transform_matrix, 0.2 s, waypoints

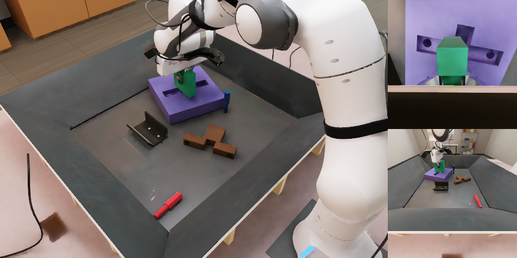R 664 -138 114, 0 0 -100, -14 -99 0, 30. Camera -19 480 803, 50 -49 -72, -70 -72 0
matrix: 0.990 -0.144 0.000 0.664 -0.144 -0.990 -0.004 -0.138 0.000 0.004 -1.000 0.114; gripper: 0.030

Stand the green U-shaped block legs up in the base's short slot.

matrix: 0.979 -0.204 -0.001 0.670 -0.204 -0.979 0.004 -0.147 -0.002 -0.004 -1.000 0.113; gripper: 0.000
